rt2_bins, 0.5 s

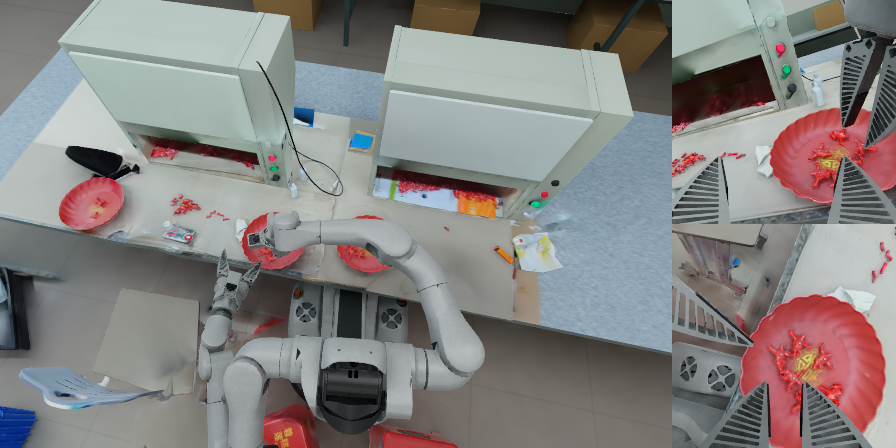R 410 284 126, 20 22 -96, 94 24 25, 33. L 361 391 147, 92 3 -38, -10 -95 -30, 119. Camera -118 33 1321, 48 3 -88, 8 -100 0

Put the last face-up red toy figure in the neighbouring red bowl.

1 128 128 128 128 128 128 182 128 128 128 128 128 128 3
